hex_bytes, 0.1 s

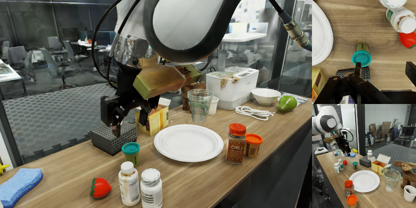R -70 227 421, -18 97 18, -72 -1 -69, 68. Camera 376, -1 37 93, 100 4 0

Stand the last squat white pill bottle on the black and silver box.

84E81B8037FC8037F32E3
